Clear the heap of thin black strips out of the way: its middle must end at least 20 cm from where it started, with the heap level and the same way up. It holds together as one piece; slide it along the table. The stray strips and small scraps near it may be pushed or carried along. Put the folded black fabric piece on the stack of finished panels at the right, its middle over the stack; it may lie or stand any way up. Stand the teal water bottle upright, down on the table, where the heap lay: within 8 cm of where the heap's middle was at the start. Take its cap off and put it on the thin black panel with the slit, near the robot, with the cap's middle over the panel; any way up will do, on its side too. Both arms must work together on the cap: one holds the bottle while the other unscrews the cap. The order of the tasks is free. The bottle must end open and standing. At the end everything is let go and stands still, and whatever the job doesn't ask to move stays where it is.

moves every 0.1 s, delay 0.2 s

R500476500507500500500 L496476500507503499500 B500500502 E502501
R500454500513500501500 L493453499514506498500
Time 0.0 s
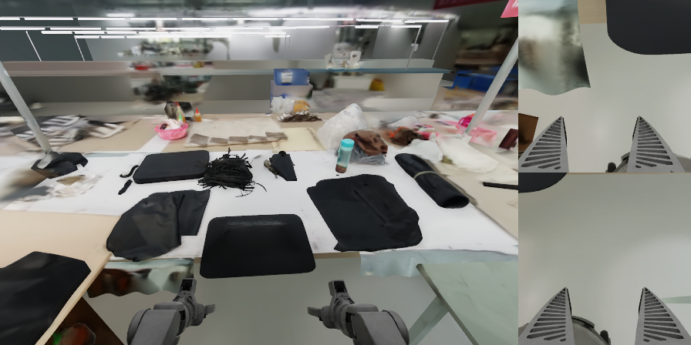C533 R564716347501588548600499501119e554608228 L443714349495587549600505501119e437607228 E500533

R500446495515500501500 L488444495516507497500
R500447492515500501500 L489445493516507497500
R500447494515500501500 L488445496515507498500
R501448495514500500500 L489446498514508498500
R501449501512498501500 L485449505511509498500
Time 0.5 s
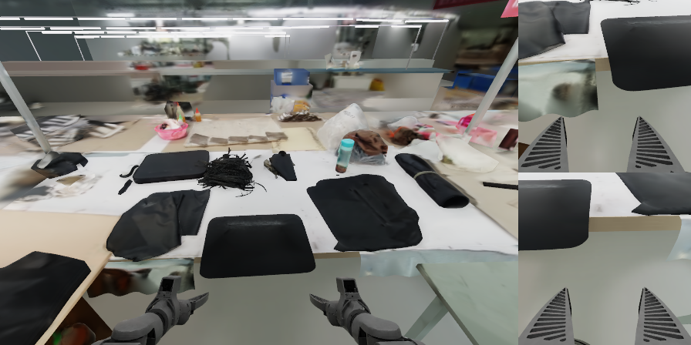C533 R564690348500572569600500501119e554604211 L439687350506571570600500491119e428601212 E500533

R500449506511496501500 L482452509509509498500
R500451516508494500500 L477453518507510499500
R499454522506492500500 L475455522505511500500
R500459533503491500500 L473456527504512500500
R500463540502491500500 L472458528502512500500
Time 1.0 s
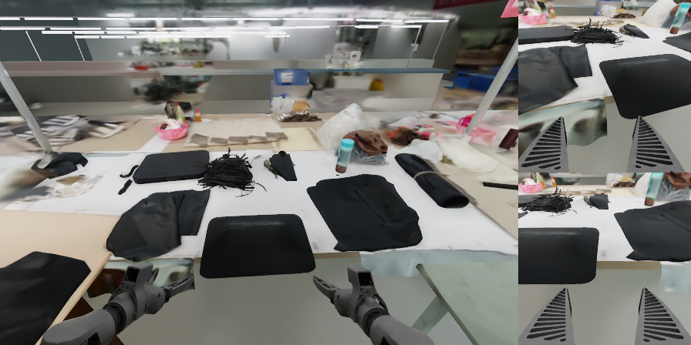C533 R564665353493560580600500508119e559601205 L429663356521559578597499475119e415592208 E500533

R500469548501491500500 L470457529502511500500
R499475553501491500500 L469456530503511500500
R500481557500491499500 L480474519502507500500
R501483559499491499500 L491488509
R502487538500495499500 L500497502
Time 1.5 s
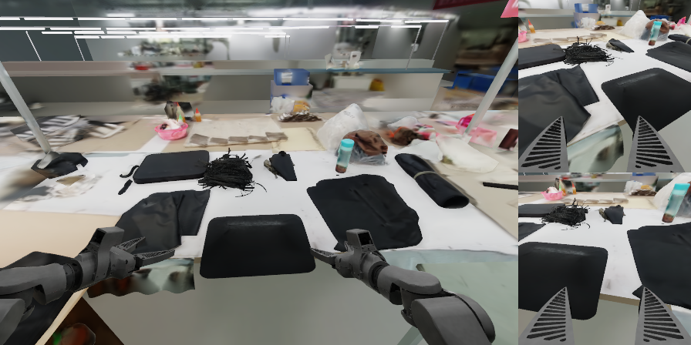C533 R563653375480560578597501524119e570608225 L416644368535556575590500457119e401587219 E500533

R501491516 L501498501
R498499502
hold
hold
R498500500
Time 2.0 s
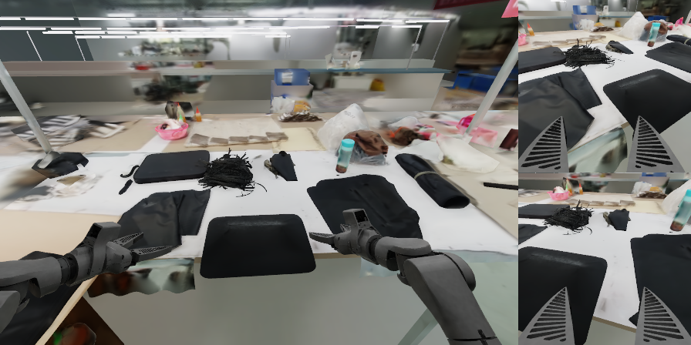C533 R564650385478560577596500528119e575609239 L416644369536556575590500457119e399586222 E500533

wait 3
B505500500
B510500500
B515500500
B519500501
B520500501
B521500501
B521500501
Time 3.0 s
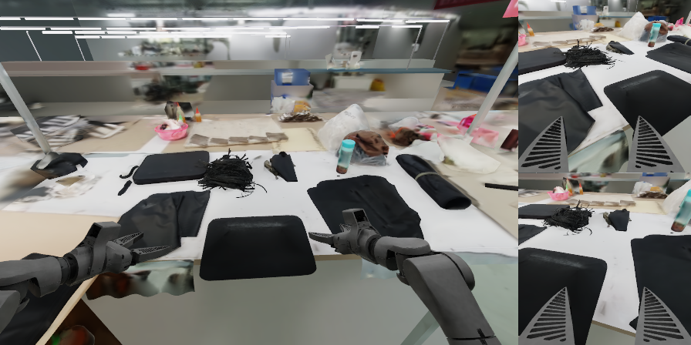C533 R563650386477560577596500528119e575609240 L416644370536556575590500457119e399586223 E500533

B522500501
B522500501
B522500500
B522500500
B522500501
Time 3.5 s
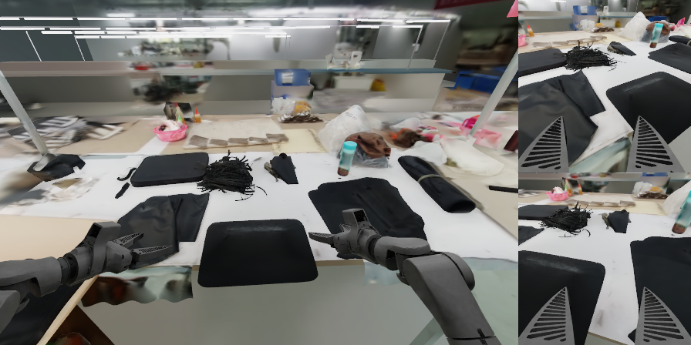C533 R560651386477560577596500529119e572609240 L413644369536556575590500457119e397586222 E500533

B522500501
B522500501
B522500501
B522500501
B522500501
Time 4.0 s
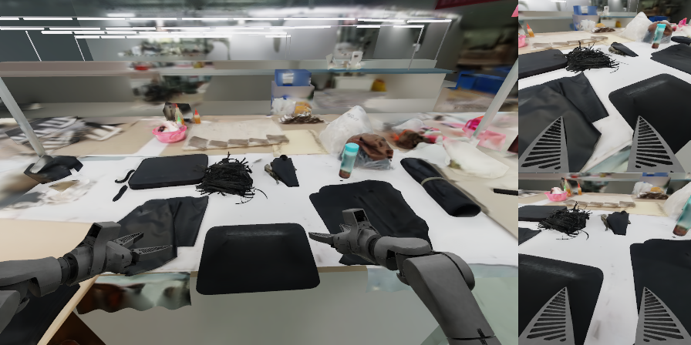C532 R558652389477560577596500529119e570611243 L411646372536556575590500457119e394587225 E500533

B522500501
B522500501
B522500501
B522500501
B522500501
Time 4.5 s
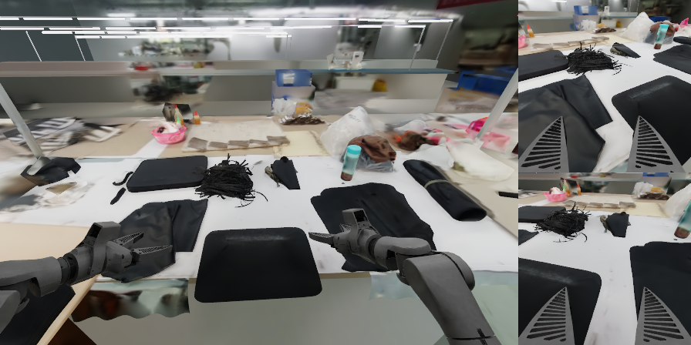C533 R560650387476560576595500530119e574609241 L413644368535556575591500459119e399586221 E500533

B522500501
B522500501
B522500501
B522500502
B521500502
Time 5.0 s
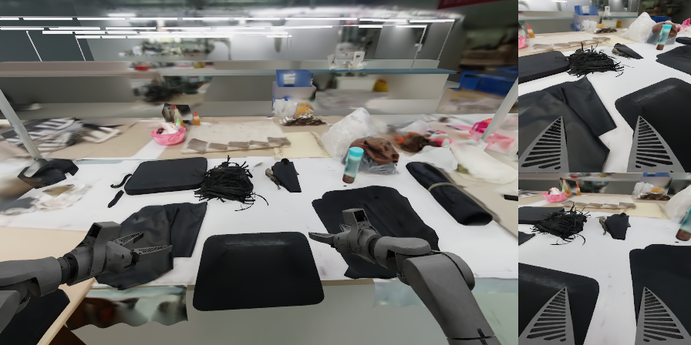C533 R560649387476560577596500530119e573608241 L413642369535556575591500458119e398584222 E500533

B521500501
B521500501
B522500501
B522500501
B522500501
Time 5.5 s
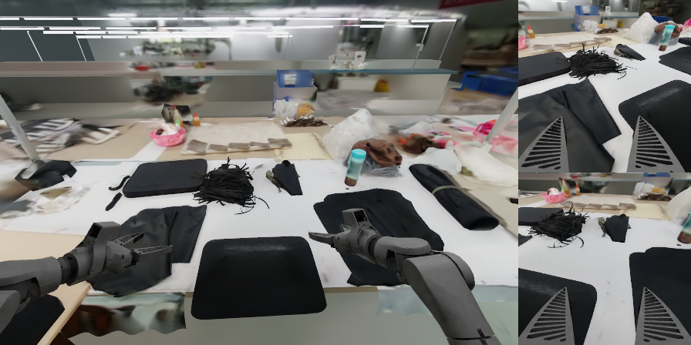C533 R560651387477560577596500529119e573610241 L413645370535556575591500458119e398586222 E500533

B522501501
B522501501
B522501501
B522501501
B522501501
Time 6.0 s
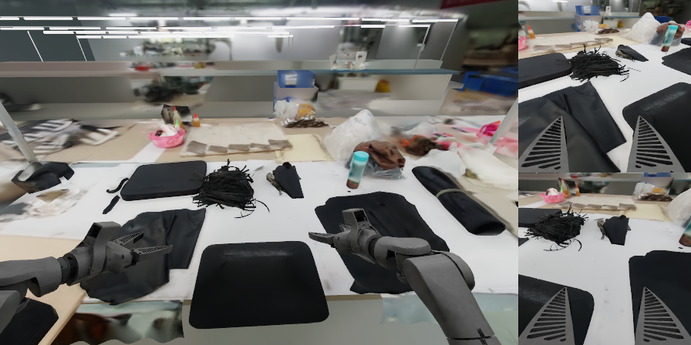C532 R558650386477560577596500529119e571609240 L411644369535556575591500458119e396585222 E500533

B522501501
B522501501
B522501501
B522501501
B522501502
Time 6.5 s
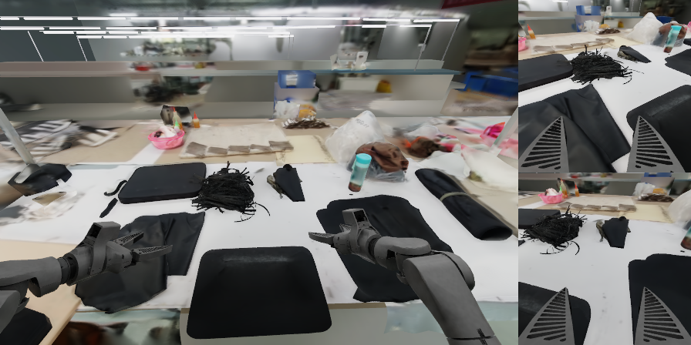C533 R561650387476560577596500530119e575609241 L414644369535556575591500458119e399585222 E500533

B522501501
B522501501
B522501501
B522501501
B522501501
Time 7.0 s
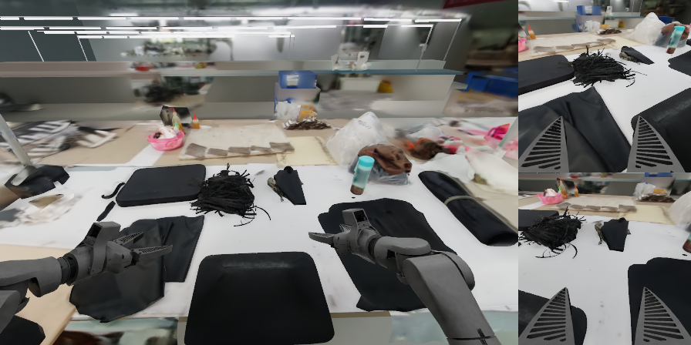C532 R559647388476560577595500530119e573606242 L412640370535556575591500458119e397582222 E500533

B522502501
B522502502
B522502502
B522502501
B522501501
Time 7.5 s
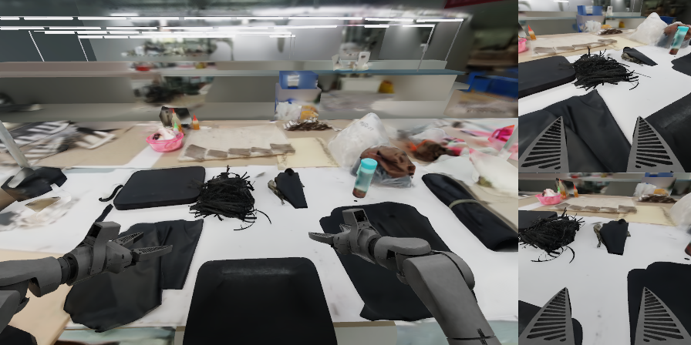C533 R562651387477560577596500529119e575610241 L415645369535556575591500458119e399586222 E500533

B521501501
B521501501
B521501501
B522501501
B522502501
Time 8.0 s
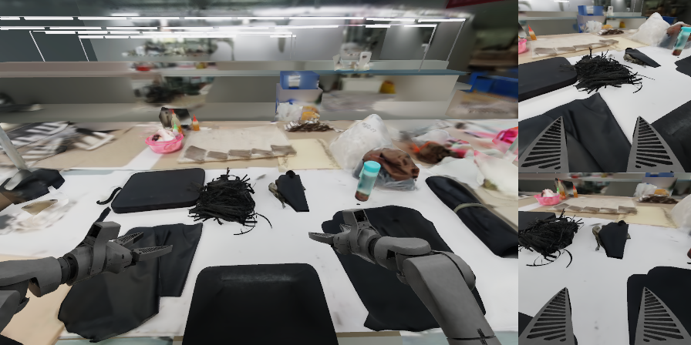C532 R560649388477560577596500529119e573608242 L413642370535556575591500458119e397584223 E500533

B522502501
B522502501
B522502501
B522501501
B522501501
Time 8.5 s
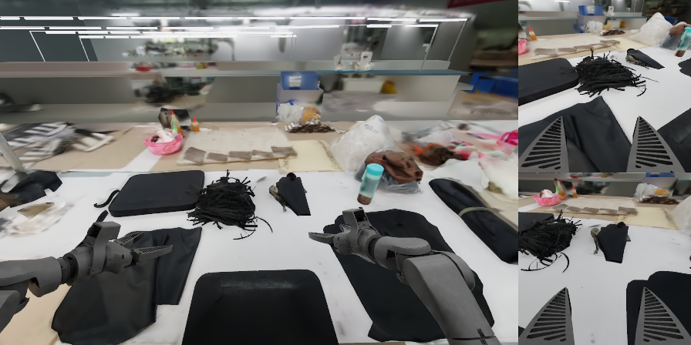C533 R562649387477560577596500529119e574608241 L414642370535556575591500458119e399584222 E500533

B522501501
B522501501
B522502502
B522502502
B522502501
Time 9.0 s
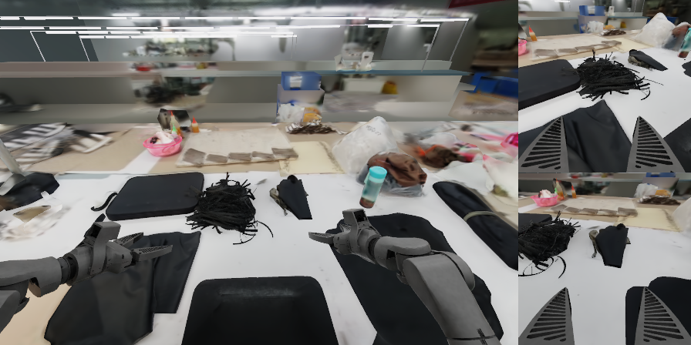C533 R562651386477560577596500529119e575610240 L415645368535556575591500458119e399587221 E500533

B522502501
B522501501
B522501501
B522501501
B522501501
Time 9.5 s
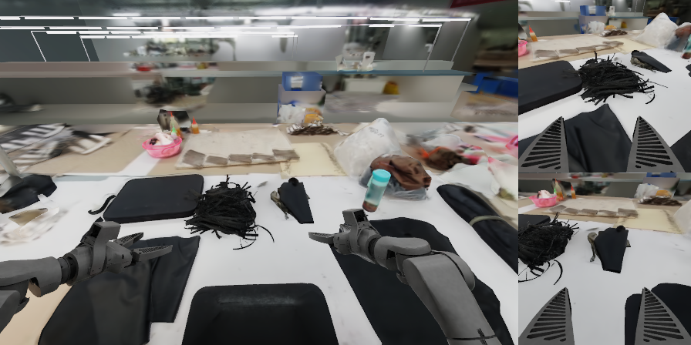C532 R559653387478560577596500528119e570612241 L412647372536556575590500456119e394589225 E500533

B522502501
B522502501
B522502501
B522502501
B522501502
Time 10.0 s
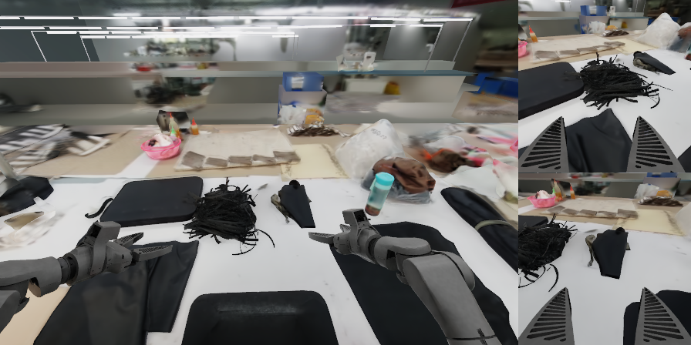C532 R561649387476560576595500530119e575608241 L414643369535556575591500458119e400585221 E500533

B522501502
B522501501
B522501501
B522502501
B522502501
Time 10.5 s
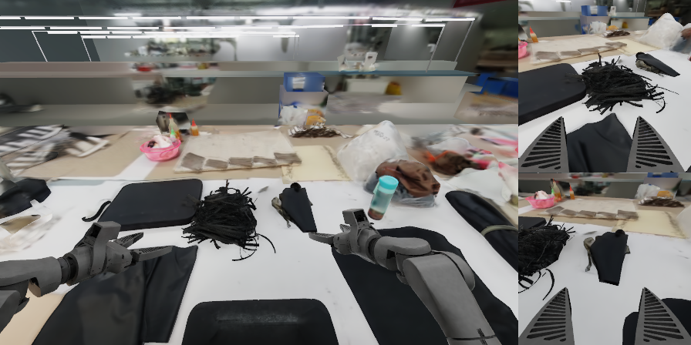C532 R561648387477560577596500529119e573607241 L413642370536556575590500457119e397584223 E500533

B522502501
B522502501
B522501501
B522501501
B522501501
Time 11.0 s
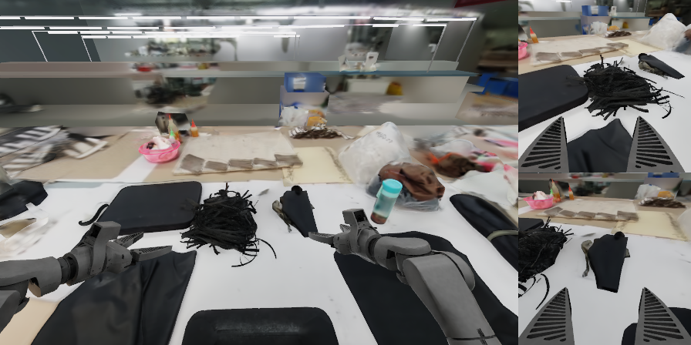C532 R559650387476560576595500530119e574608241 L412643368534556576591500459119e399585220 E500533

B522501501
B522502501
B522502501
B521502501
B517502501
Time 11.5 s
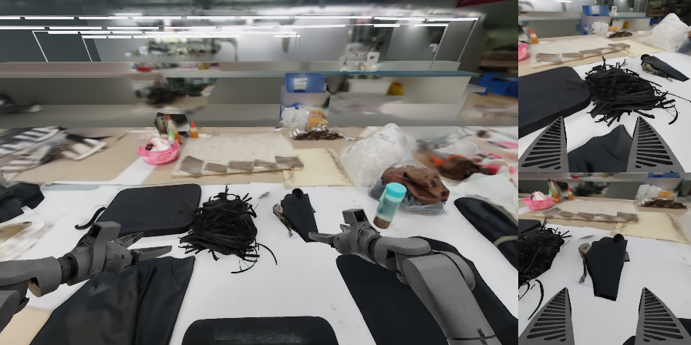C533 R558650386478560577596500528119e569609240 L410644371536556575590500457119e393586223 E500533

B512501501
B507501501
hold
hold
hold
